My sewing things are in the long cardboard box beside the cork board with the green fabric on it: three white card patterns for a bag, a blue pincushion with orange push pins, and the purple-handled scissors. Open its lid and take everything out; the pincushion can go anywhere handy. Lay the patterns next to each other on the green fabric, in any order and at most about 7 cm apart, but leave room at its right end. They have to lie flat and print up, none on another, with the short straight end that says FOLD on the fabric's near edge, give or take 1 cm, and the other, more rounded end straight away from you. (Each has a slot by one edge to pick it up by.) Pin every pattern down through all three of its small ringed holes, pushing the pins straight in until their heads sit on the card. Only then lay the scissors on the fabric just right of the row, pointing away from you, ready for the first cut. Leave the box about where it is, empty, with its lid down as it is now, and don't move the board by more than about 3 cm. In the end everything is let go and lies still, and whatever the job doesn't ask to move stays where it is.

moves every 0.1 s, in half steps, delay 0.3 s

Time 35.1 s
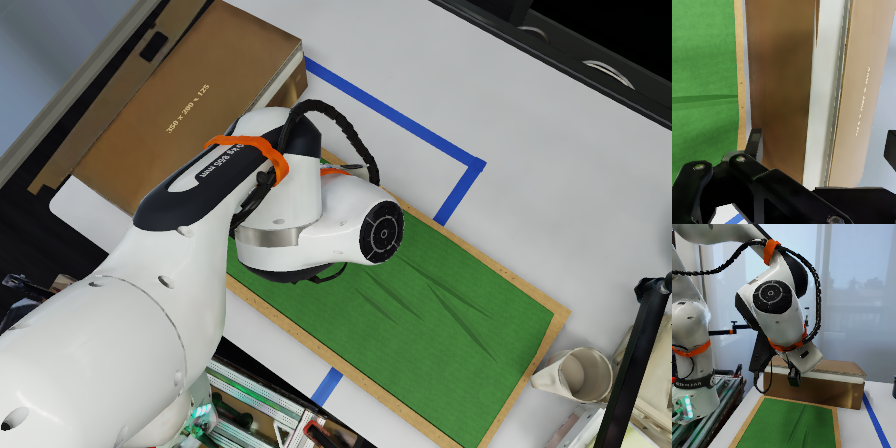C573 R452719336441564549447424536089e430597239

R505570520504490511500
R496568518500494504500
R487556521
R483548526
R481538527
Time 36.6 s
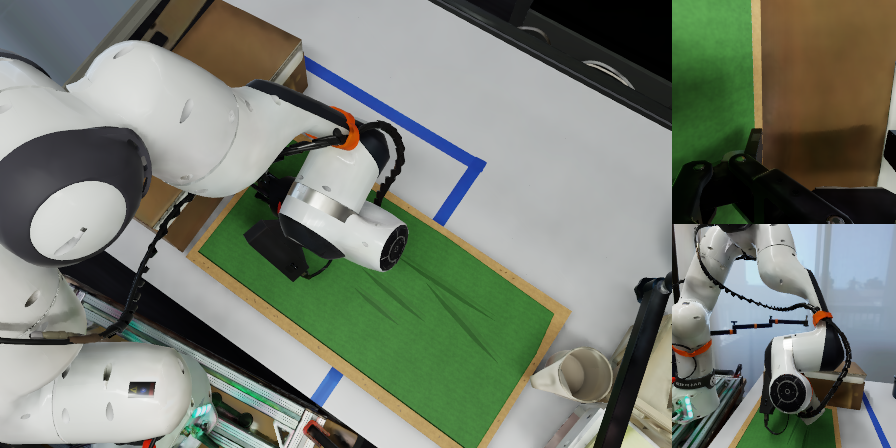C573 R443745343427549548460413528089e431609298

R505498504
hold
hold
hold
hold
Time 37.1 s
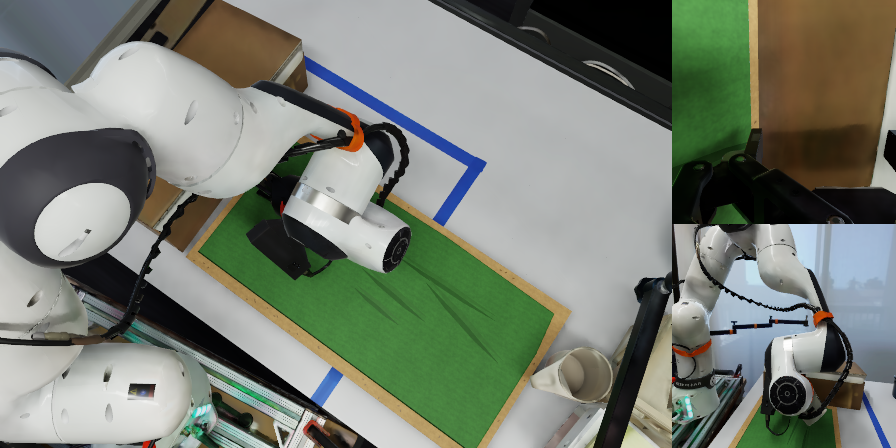C573 R444744344427547550461412526089e432609298

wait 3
R493498504
R487498510
R480496514
R476494514
R474490515
R473488513
R476480511
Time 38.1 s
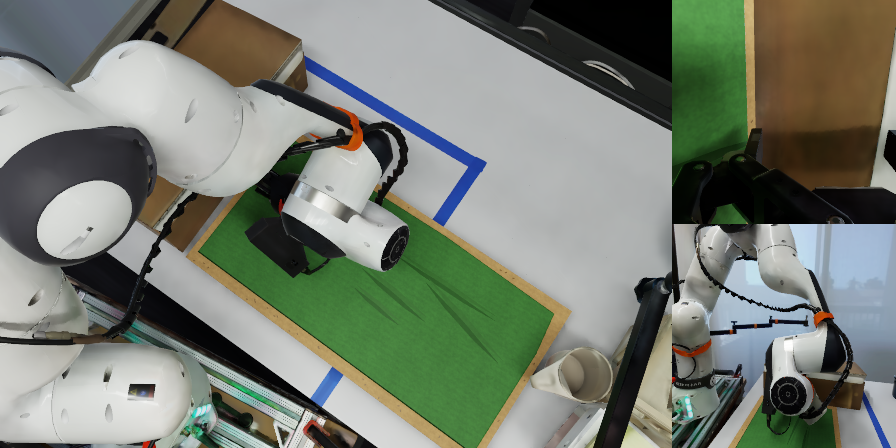C573 R443744345427546550461411526089e431610298

R478472510
R480462509
R481454506
R486444499
R491436492
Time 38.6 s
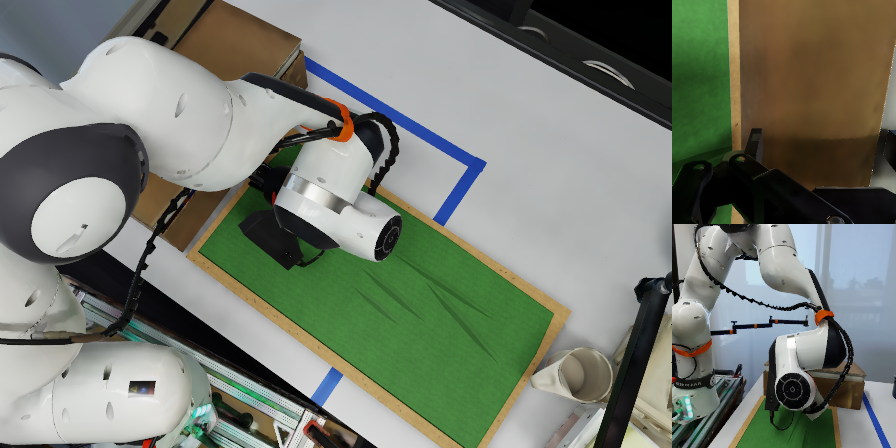C573 R440743348426546549461411524089e430609297

R497418486
R501406481
R483402494
R463404507
R434428521
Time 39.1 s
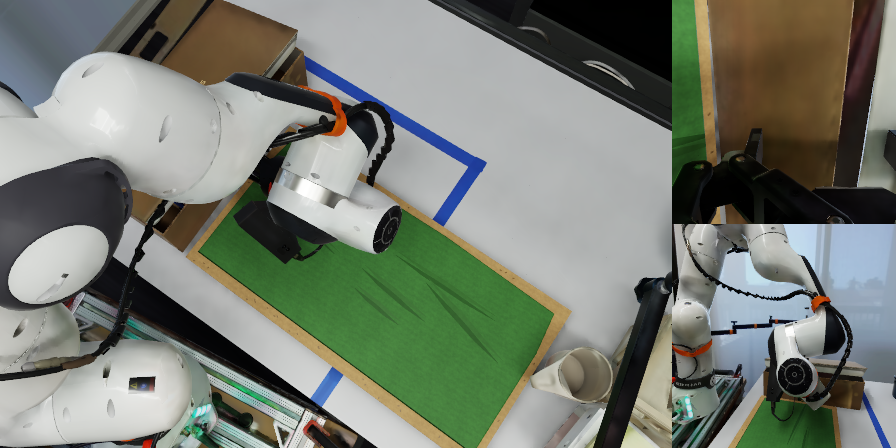C573 R441735349427547549460412525089e429603287

R417452531
R412454531
R417448531
R427416530
R435386528e509496350
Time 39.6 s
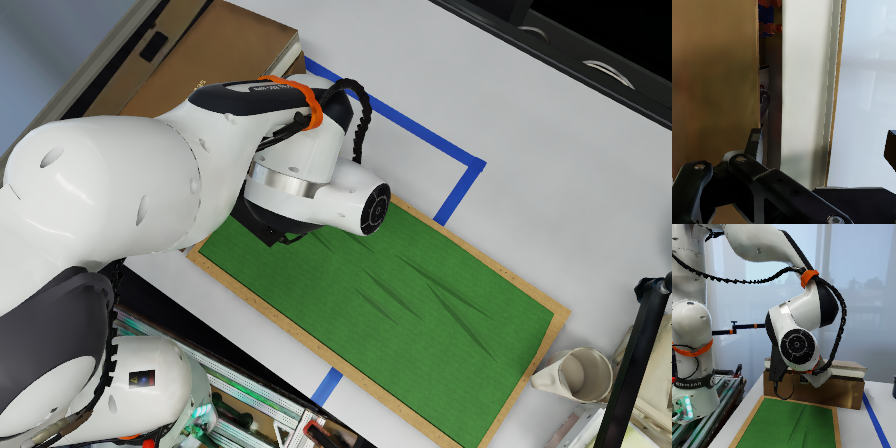C573 R435722353427546550461411524089e430597267

R433366529498504501500e505502339
R431360528496504498500
R421374531492504491500
R412390536489504485500
R400414543486502480500
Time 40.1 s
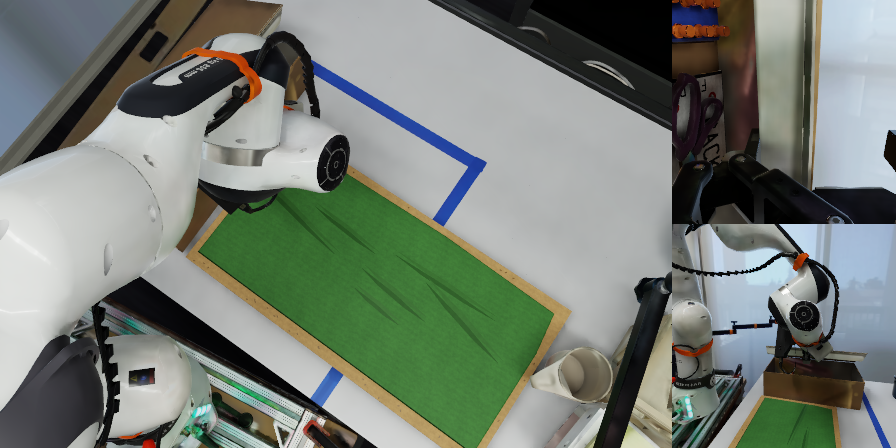C573 R423707362427548548460412526089e430595252

R395430550485502478500
R390452562485502478500
R388468570484502479500
R388490575483504478500
R391508580483504478500
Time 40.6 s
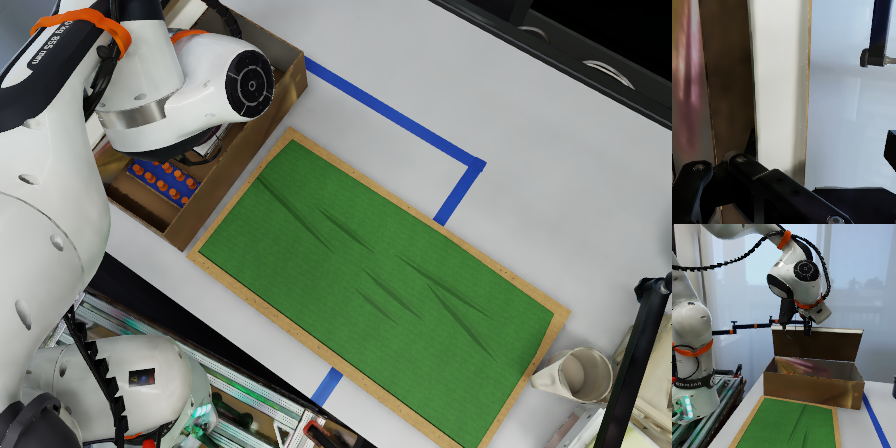C573 R405688371431557546453418531089e427596239

R405524577484504479500
R420532570486502483500
R441534559489502485500
R455532551490504487500
R470524540494504490500
